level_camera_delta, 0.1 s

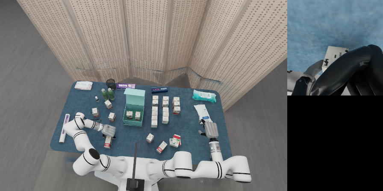R 405 1054 357, -55 73 40, 6 -45 89, 51, tips -22 92 128, -32 139 135, -30 88 80, -45 93 66, -61 88 57. L -287 1282 340, -17 91 -37, 99 15 -8, 38, tips -5 89 129, 12 125 143, 18 90 83, 33 90 74, 51 91 69. Camera 1317, 0 86 51, 100 0 0

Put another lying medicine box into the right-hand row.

R500500500500500500506t500500500i500500500 L500500501500500500484t500500500
